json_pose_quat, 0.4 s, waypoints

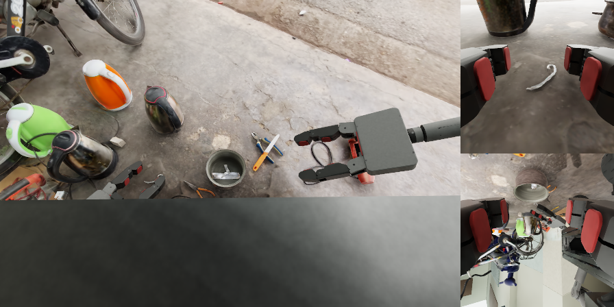R 425 -245 255, 1 85 -53, -100 2 1, 106. L 450 337 39, 80 -48 -35, -54 -84 -9, 106. Base. Camera 139 1 932, 41 -1 -91, -1 -100 0
{"right": {"position": [0.425, -0.245, 0.255], "rotation": [0.344, -0.612, 0.624, 0.343], "gripper": 0.106}, "left": {"position": [0.450, 0.337, 0.039], "rotation": [0.125, 0.782, -0.255, 0.555], "gripper": 0.106}, "base": [0.000, 0.000, 0.000]}

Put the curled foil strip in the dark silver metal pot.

{"right": {"position": [0.425, -0.246, 0.255]}, "left": {"position": [0.452, 0.339, 0.035], "rotation": [0.119, 0.784, -0.249, 0.556]}}
